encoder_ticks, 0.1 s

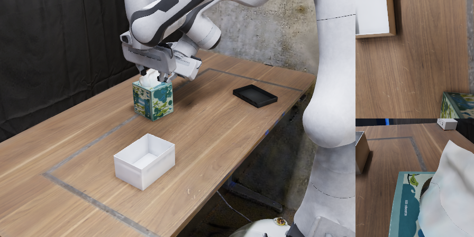R joints -6 43 19 -95 55 139 -70, 688 -36 138, 13 73 -67, 98 -18 0, 0. L joints -20 19 14 -108 -16 125 -36, 614 150 242, -2 -14 -99, 99 -11 -1, 65. Camera -66 1006 701, 49 -72 -50, -83 -56 0
1985,2534,2268,962,2670,3633,1255,0,1815,2268,2209,819,1868,3476,1637,65

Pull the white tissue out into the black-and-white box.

1985,2534,2268,962,2670,3633,1255,0,1817,2320,2189,901,1845,3448,1634,66
